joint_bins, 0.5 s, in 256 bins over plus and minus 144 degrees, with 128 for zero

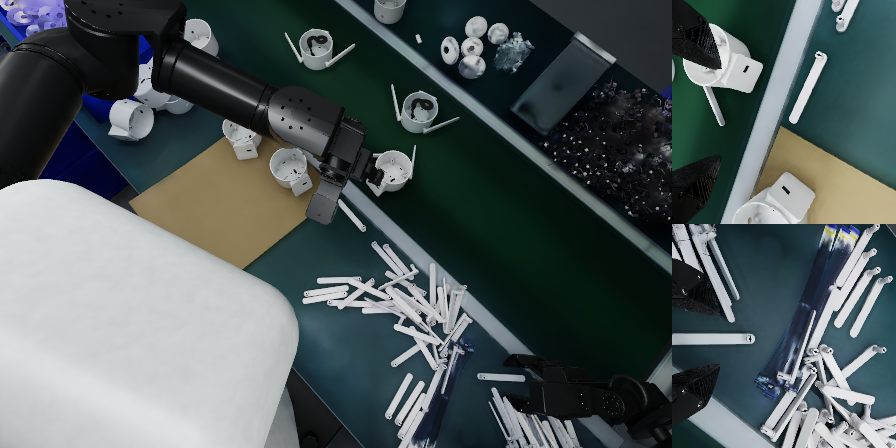R joints -65 -60 101 -54 3 -49 54, 337 -416 48, -21 27 -94, 78 62 0, 50. L joints -72 38 -99 -99 -39 1 -71, 459 119 105, 24 9 -97, -30 96 1, 85. Camera 181 -77 896, 20 17 -96, 66 -75 0

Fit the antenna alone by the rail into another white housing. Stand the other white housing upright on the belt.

128 128 128 128 128 128 128 140 139 129 132 118 121 176 112 255
